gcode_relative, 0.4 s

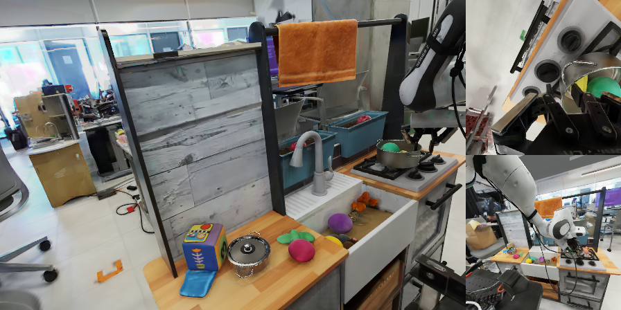R 627 -431 203, 17 -27 -95, 82 58 -1, 38. Camera 245 434 538, 85 -41 -33, -48 -86 -14

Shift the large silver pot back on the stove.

G91 G1 X0.0 Y0.1 Z0.2 A0.1 B0.1 C0.2 S38.1
